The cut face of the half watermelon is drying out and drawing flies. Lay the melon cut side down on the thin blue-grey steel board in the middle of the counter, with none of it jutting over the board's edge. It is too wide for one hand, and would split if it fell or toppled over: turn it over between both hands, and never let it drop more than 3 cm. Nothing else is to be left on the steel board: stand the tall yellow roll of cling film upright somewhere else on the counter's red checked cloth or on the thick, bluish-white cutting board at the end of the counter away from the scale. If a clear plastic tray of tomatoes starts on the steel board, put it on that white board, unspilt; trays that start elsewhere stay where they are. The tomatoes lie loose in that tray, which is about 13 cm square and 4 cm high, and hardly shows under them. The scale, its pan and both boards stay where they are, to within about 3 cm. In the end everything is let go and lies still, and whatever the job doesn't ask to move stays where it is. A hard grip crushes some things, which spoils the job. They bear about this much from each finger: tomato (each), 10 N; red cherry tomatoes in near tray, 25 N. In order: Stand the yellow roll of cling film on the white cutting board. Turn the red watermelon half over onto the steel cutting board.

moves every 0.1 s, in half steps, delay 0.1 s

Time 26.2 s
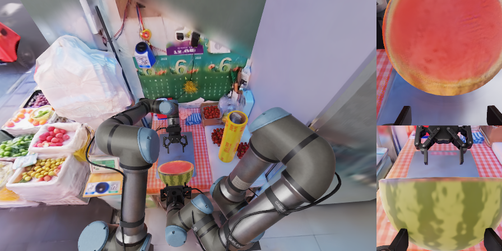C552 R481727330493558581600500509088 L477737378507562421400500492087

L498496500
L498496500
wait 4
L501498492
L501496484
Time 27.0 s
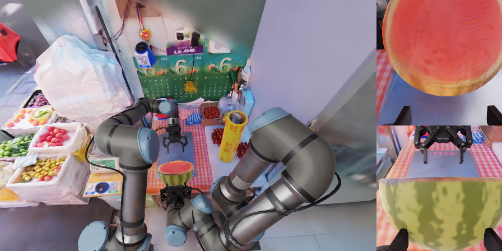C552 R481727331493558581600500509088 L476736377506562421400500492087

L503494464
L506494450
R500498500 L508496440
L508500440
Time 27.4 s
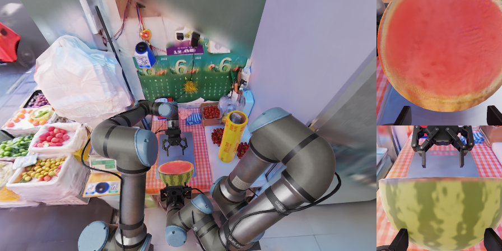C552 R481727331493558581600500509088 L477735369506561421400500492087

R500494506 L507506452
R499490512 L505508464
R499484518 L503512490
R497484520 L502514506
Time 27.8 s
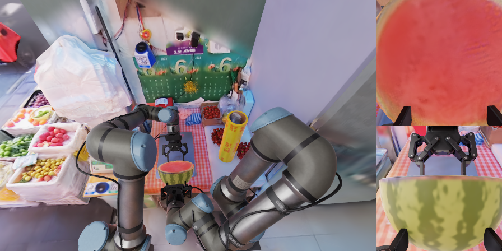C552 R481725333493557582600500509088 L477737363506562421400500492087

R496482524 L501518518
R496482526 L501522520
R498480530 L498524522
R496478532 L498524524
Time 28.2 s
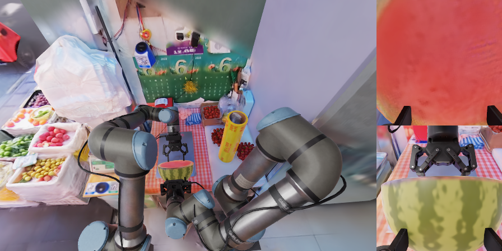C552 R480723337493557582600500509088 L478740365507562422400500492087

R497478536 L498522522
R495480536 L499518518
R497480540 L499516518
R497478544 L499516518
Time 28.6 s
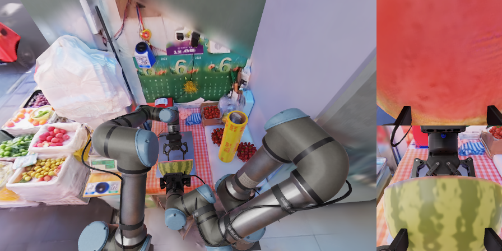C552 R480719344493558582600500509088 L477743369507562422400500492087

R497482536 L501512514
R496486526 L499510510
R495494512 L500506506
R498496506 L500504504
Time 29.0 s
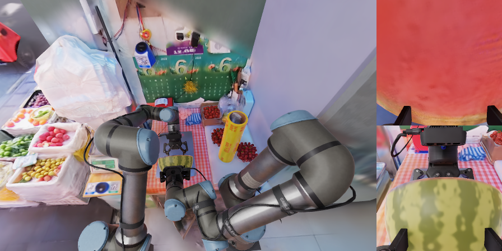C552 R479716349493558582600500509088 L477744371507562422400500492087

hold
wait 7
R500496506 L500502502
R499492514 L500504504
R498484532 L499508508494500500500
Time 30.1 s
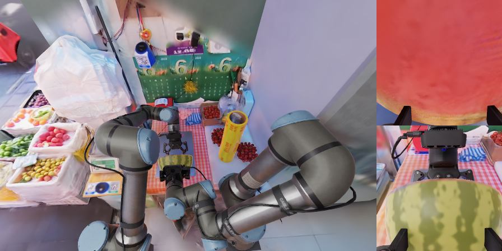C552 R479716350493558581600500509088 L477745371507562422400500492087

R497478544 L499512510490500499500
R496476552 L499512512488500499500
R496478550 L499508512488500499500
R496478554 L499504514490500499500
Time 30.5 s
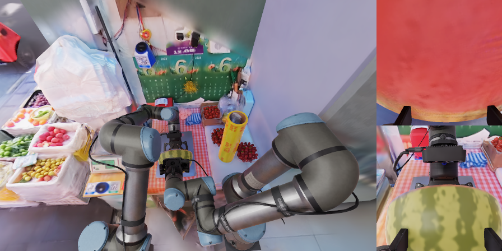C552 R478711360493558581600500509088 L477747374507555417400500492087

R498478560 L497504514490500499500
R498482560 L497502512
R498486558 L497502512
R497494542 L499502510
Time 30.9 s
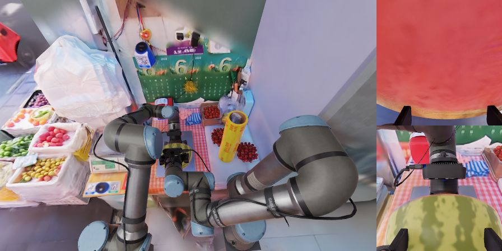C552 R477708370493557581600500509088 L477747376507553415400500492087

R498498530 L499502508
R497502512
R500502504
hold
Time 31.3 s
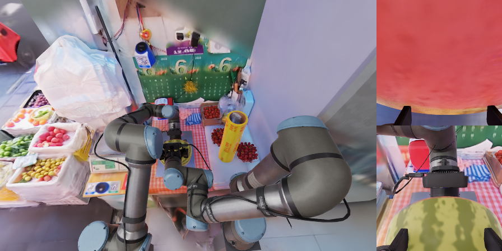C552 R477707373493557582600500509088 L477747376507553415400500492087

hold
hold
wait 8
R501502508 L500502502
R501502518 L500502504
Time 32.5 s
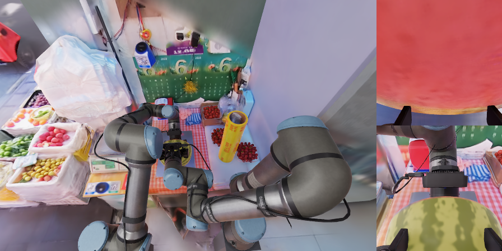C552 R477707373493557582600500509088 L477747376507553415400500492087

R500500528 L499500508
R498502532 L499498510
R498502528 L499494512
R498502524 L499490512
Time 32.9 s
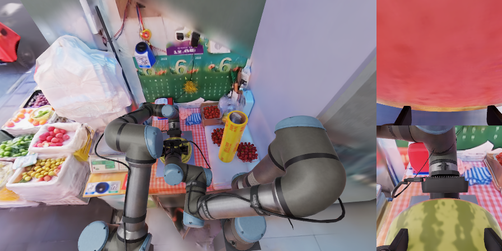C552 R477707378493557582600500509088 L477747378507553415400500492087

R500504522 L499474518
R500504526 L498462522
R498506532 L498448532
R497506536 L495444538502500500500
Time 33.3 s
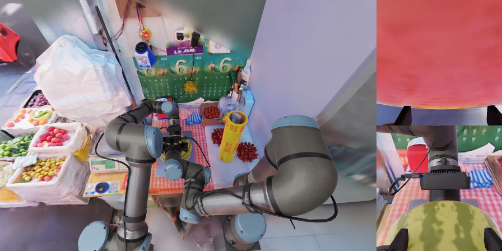C552 R476707383493557582600500509088 L476741382507552415400500492087

R497506538 L495442548508500501500
R500506534 L496446550512500501500
R498506524 L497454548512500501500
R499504514 L497458542510500501500
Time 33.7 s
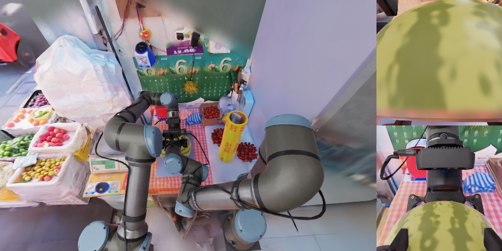C552 R476707389493558581600500509088 L475732391506557418400500492087

R498502506 L498476532508500501500
R500500504 L500490526506500500500
L499502520
R500500502 L498504522504500500500
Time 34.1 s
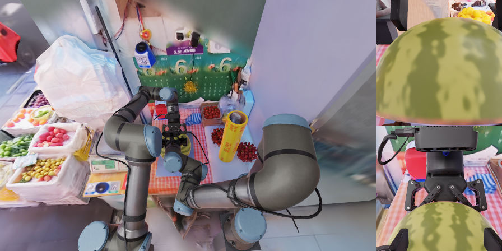C552 R476707390493558581600500509088 L475729396506561421400500492087

L499504512
L502502506
hold
hold
